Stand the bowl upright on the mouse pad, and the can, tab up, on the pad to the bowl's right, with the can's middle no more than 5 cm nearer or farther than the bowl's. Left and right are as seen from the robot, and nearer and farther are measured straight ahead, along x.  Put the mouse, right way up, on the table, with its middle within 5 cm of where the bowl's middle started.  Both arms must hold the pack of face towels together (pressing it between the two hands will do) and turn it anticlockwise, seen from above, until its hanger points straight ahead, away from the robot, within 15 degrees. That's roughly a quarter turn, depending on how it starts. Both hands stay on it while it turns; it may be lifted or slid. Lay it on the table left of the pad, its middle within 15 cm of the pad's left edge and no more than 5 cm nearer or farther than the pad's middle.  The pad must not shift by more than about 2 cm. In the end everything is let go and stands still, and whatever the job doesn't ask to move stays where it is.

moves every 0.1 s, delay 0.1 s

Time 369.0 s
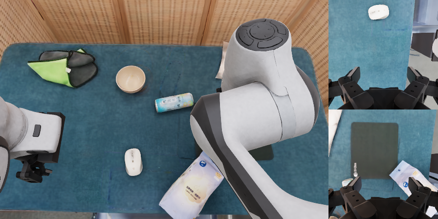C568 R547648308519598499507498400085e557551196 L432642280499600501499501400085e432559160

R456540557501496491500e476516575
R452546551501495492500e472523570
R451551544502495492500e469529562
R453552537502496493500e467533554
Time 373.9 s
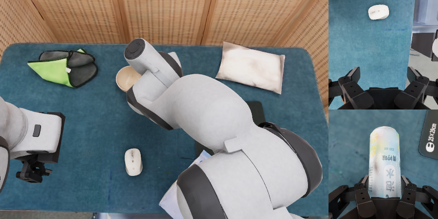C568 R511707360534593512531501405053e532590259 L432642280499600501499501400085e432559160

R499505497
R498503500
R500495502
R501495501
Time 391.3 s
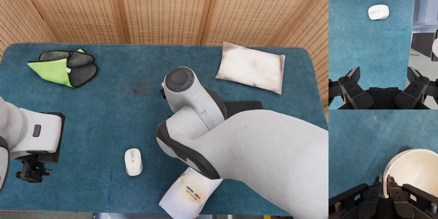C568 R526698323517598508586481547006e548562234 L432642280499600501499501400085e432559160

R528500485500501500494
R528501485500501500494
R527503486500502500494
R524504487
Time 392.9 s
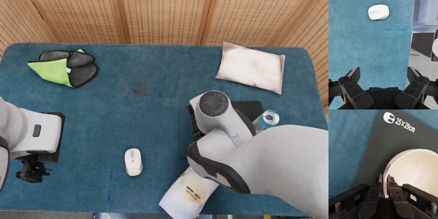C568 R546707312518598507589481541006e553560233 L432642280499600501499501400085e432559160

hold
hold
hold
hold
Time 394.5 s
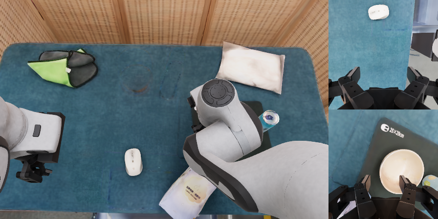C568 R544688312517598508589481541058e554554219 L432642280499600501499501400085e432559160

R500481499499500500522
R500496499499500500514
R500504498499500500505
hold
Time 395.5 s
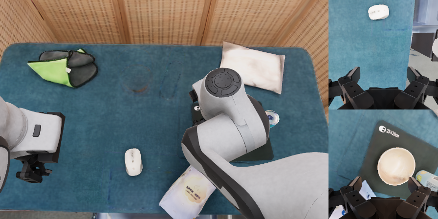C568 R544680312518598507589481541084e555552212 L432642280499600501499501400085e432558161

L513517512500514500500e497492518
L520527517500520501500e496488527
L526534519500525501500e497487534
L530539519500530501500e499487539
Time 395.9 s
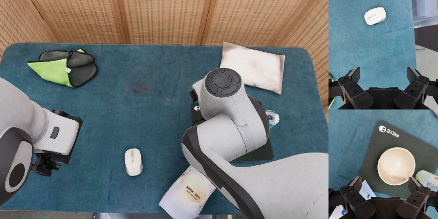C568 R545680312518598507589481541084e555552212 L439650284499600501475500403085e431556169

L533543517499533500500e501488544
L536546514499534500500e503490546
L538548509500535499500e506493547
L538548504500535499500e509496545
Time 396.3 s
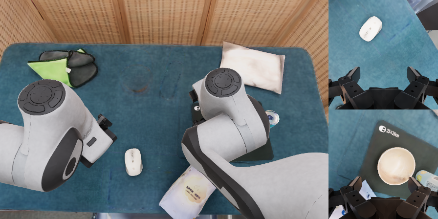C568 R545680312518598507589481541084e555552212 L453668290498600500431499428085e432551186

L536546499499533499500e511499543
L534542497499530499500e512501540
L530537494500527499500e512503534
L523531493500522499500e511503527
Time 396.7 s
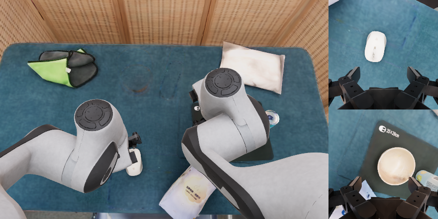C568 R545680312518598507589481541084e555552212 L468687289499600500405499469085e437551203

L516523493500516499500e508503519
L509513497500509499500e505502511
L504504499500503499500e502501503
hold
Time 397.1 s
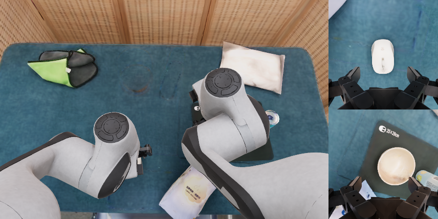C568 R545680312518598507589481541084e555552212 L474695286500600500401500488085e440552211

hold
hold
hold
L500510499500498500500
L501520498500496500500
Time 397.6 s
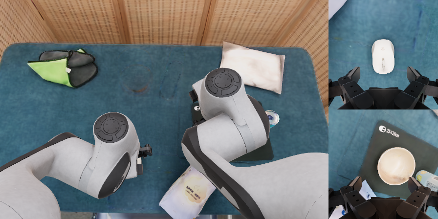C568 R545680312518598507589481541084e555552212 L474695286500600500401500488085e440552212

L501529499
L501527500
L500516502
L500512502
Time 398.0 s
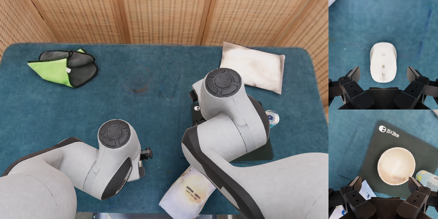C568 R545680312518598507589481541084e555552212 L474705285500600499401500485085e443555220

L500512502
L500515501
L500513501
L500507501
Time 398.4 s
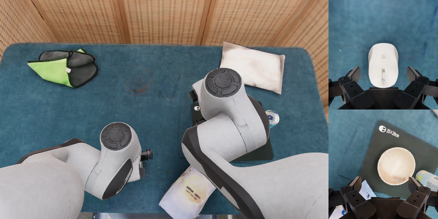C568 R545680312518598507589481541084e555552212 L474710286500600499401500485085e445556225

L500506501
L501507501
L501509501
L501508501
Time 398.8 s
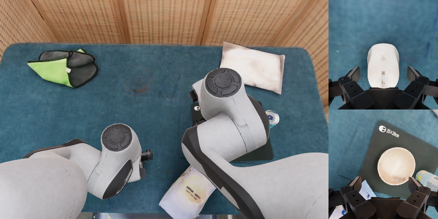C568 R545680312518598507589481541084e555552212 L474713286500600499401500485085e446558228

L500505501
L500503501
hold
hold
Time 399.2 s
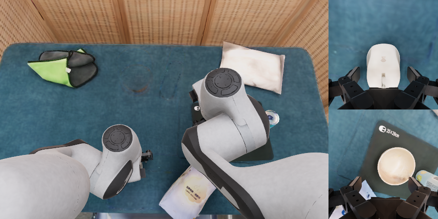C568 R545680312518598507589481541084e555552212 L474714286500600499401500485085e446559230

hold
L500501501500500500460
L500502501500500500460
L500501500500500500460
L500501500500500500460
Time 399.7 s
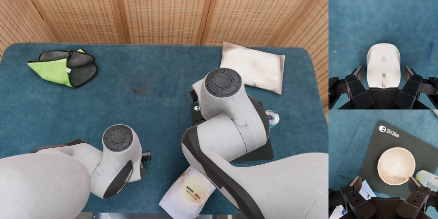C568 R545680312518598507589481541084e555552212 L474715286500600500401500485066e446559230

L500500500500500500460
L500500500500500500460
L500487500500500500460
L500473500500500500460
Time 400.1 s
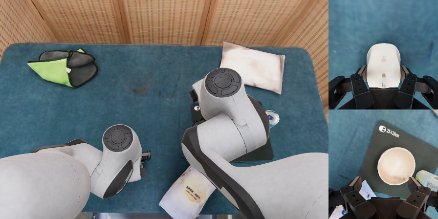C568 R545680312518598507589481541084e555552212 L474714286500600500401500485058e446558229

L500476499
L499491498
L499506498
L500503500
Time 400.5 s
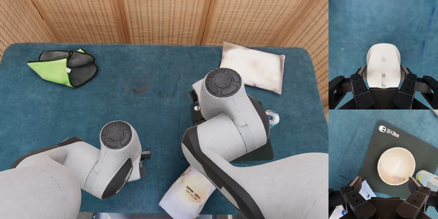C568 R545680312518598507589481541084e555552212 L474708286500600500401500485058e444555223

L501497501
L501497499
hold
hold
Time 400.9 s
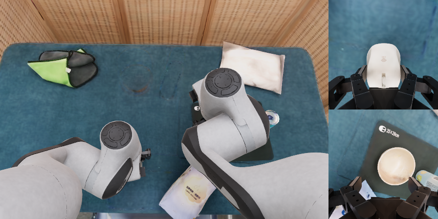C568 R545680312518598507589481541084e555552212 L475708286500600500401500485058e444556223

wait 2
L499495513
L498489524
L496490533
L497496532
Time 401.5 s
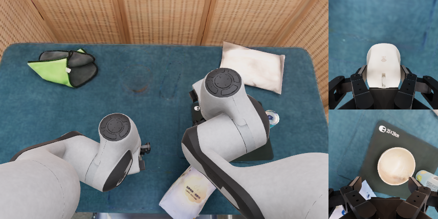C568 R545680312518598507589481541084e555552212 L474705292500600500401501485058e444556225

L498501531500501500490
L498501532
L496499533
L496499533
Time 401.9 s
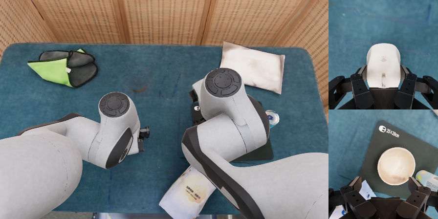C568 R545680312518598507589481541084e555552212 L473705306501600501401501486058e444559231

L497500533
L497500532499501501490
L497500532
L497500533
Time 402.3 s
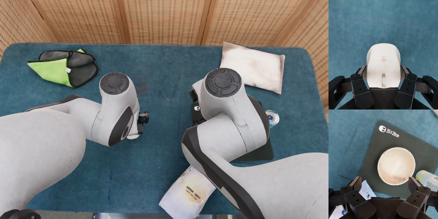C568 R545680312518598507589481541084e555552212 L472705319501600500401501486058e445563239

L497499533
L497500532
L497500533
L497500533500501501490
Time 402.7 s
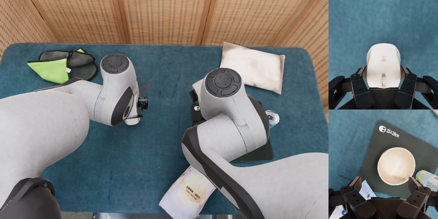C568 R545680312518598507589481541084e555552212 L471705333501600500401501486058e445568246

L497499533
L496499532
L496499532
L496500533
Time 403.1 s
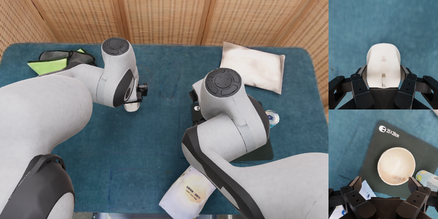C568 R545680312518598507589481541084e555552212 L470705346500600500401500487058e445574253

L498500533499501500490
L498501533
L498502532
L498504528
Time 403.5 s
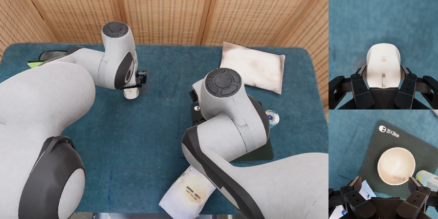C568 R545680312518598507589481541084e555552212 L469706360501600500401501488058e445582260

L499503519
L499507511
L499510506500501501490
L500512505
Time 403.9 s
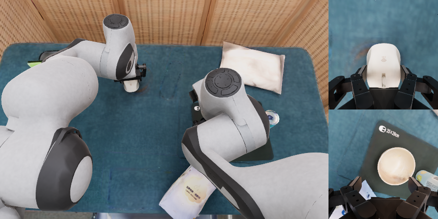C568 R545680312518598507589481541084e555552212 L468709367501600500401501488058e445589265

L500509505
L499504504
L499504502
L499506501
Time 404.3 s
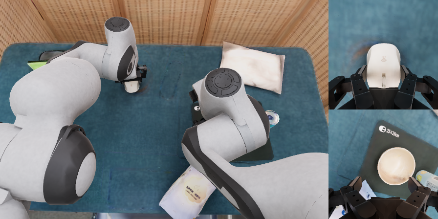C568 R545680312518598507589481541084e555552212 L468712368501600500401501488058e446592267

L500507500
L500506501
L500503501
hold
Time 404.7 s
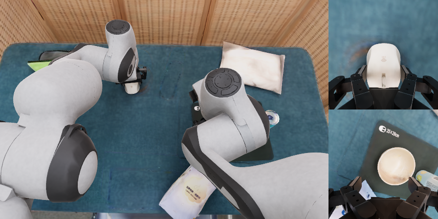C568 R545680312518598507589481541084e555552212 L468715368501600500401501488058e446593267

hold
hold
hold
hold
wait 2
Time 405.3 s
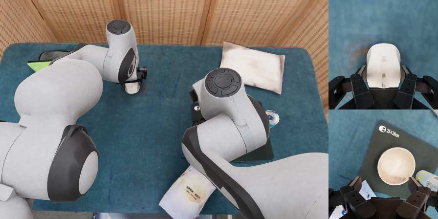C568 R545680312518598507589481541084e555552212 L469715368500600500401500489058e446594267

hold
L499502500500500500527
L499503500500500500527
L499503500500500500527
L500500500500500500519
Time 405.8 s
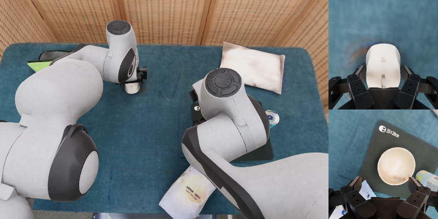C568 R545680312518598507589481541084e555552212 L468716368500600500401500489070e446594267

L500487500500500500510
L500478500
L500467498
L500464498
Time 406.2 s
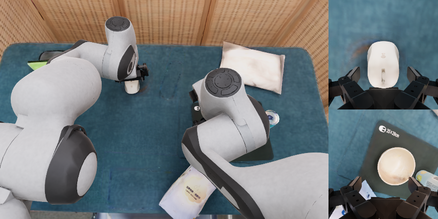C568 R545680312518598507589481541084e555552212 L468710369500600500401500489085e446592266

L500467497
L500473497
L501488497
L501498498
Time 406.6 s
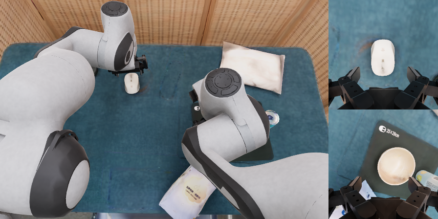C568 R545680312518598507589481541084e555552212 L468698369499600500401500489085e445586263

L501502498
hold
hold
hold
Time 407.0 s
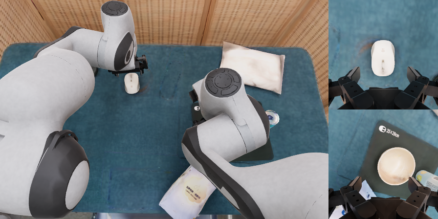C568 R545680312518598507589481541084e555552211 L468698369500600500401500489085e445585262

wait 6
R500500498e500500498
R501498492498499501500e501498493
R503495482496497502500e502497485
R505492474494495503500e502496476
R505491467493494504500e501496470
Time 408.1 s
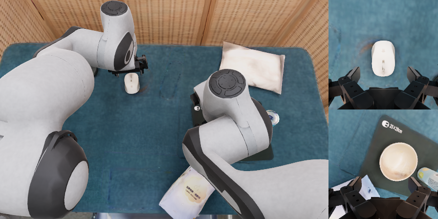C568 R545679307516599504588484544084e555552208 L468698368500600500401500489085e445585262

R504492460492494505500e499497466
R504492456492493505500e496498462
R503493452491491506500e493500459
R502495451491490507500e490502458
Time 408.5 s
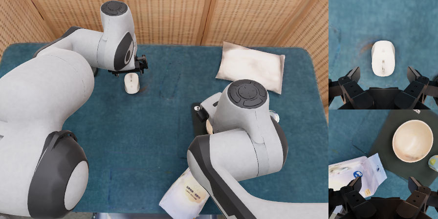C568 R547675290509599493584496555084e554551194 L468698368500600500401500489085e445585262

R501497451492491509500e487505459
R500499453493491509500e484507459
R498501455494491509500e481510462
R497502460495492509500e480511466
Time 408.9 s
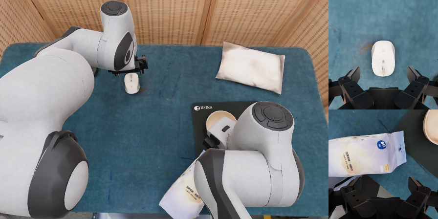C568 R547674270498598482574513566084e549553177 L468698368500600500401500489085e445585262

R498504465497494508500e480512470
R499504470498495507500e480512474
R498505476498495506500e483511480
R498503483499496505500e486508488
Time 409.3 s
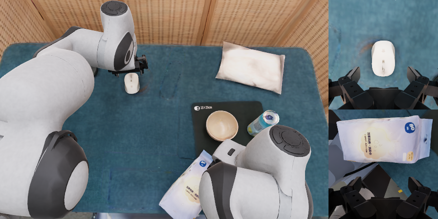C568 R545676256489597477566525571084e542557166 L468698368500600500401500489085e445585262

R500502492500498503500e491505494
R500501497e496502497
hold
hold
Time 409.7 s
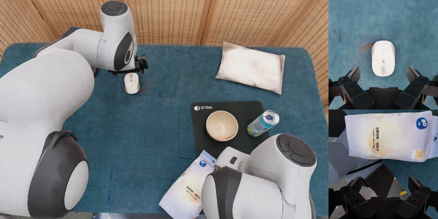C568 R545677252486596476562528573084e539559162 L468698368500600500401500489085e445585262

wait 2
L504499495499499499500e501498498
L517496481497495496500e503490492
L533491460493490493500e507480483
L547486439489486491500e510470473
